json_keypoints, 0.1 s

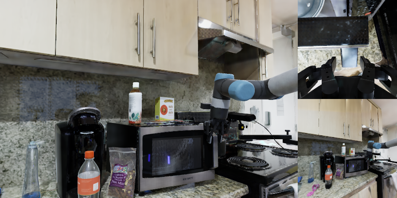R 455 -379 224, 18 -16 -97, -66 -75 0, 48. Camera 320 519 365, 47 -88 5, -88 -47 0
{"arm": {"points": [433.1, -359.5, 340.6, 477.8, -353.3, 224.3, 432.7, -404.4, 224.3]}}

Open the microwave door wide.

{"arm": {"points": [432.4, -359.9, 376.4, 477.1, -353.8, 260.1, 432.1, -404.8, 260.0]}}
